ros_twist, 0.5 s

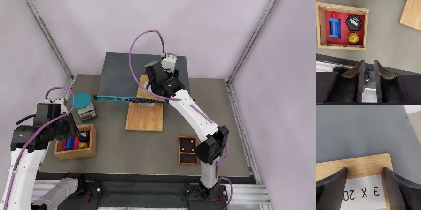R 448 -82 331, 87 -18 -45, -25 -97 -8, 70. L 184 295 272, 59 2 -81, 27 -95 17, 19. Camera -140 -46 964, 57 -1 -82, 2 -100 3

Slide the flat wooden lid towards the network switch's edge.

right_twist: {linear: {x: 0.052, y: 0.006, z: 0.052}, angular: {x: 0.01, y: -0.04, z: 0.07}}
right_gripper: {position: 0.070}
left_twist: {linear: {x: 0.000, y: 0.000, z: 0.000}, angular: {x: 0.00, y: 0.00, z: 0.00}}
left_gripper: {position: 0.018}
